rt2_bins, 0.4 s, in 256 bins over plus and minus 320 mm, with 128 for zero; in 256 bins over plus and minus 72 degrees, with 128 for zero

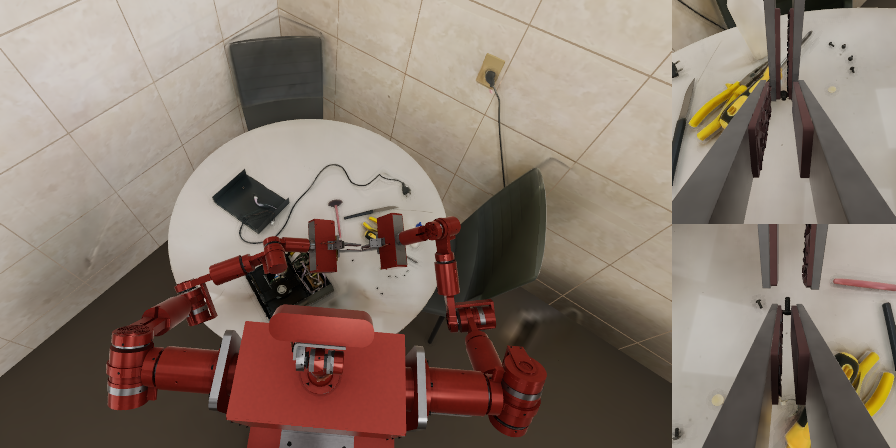R 469 -102 89, 20 53 -82, 94 14 31, 5. L 462 -71 101, 27 -83 -48, -94 -13 -31, 12. Camera -119 -17 1225, 51 2 -86, 7 -100 3

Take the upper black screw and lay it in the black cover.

0 128 128 128 128 128 128 255 129 126 128 128 128 128 225
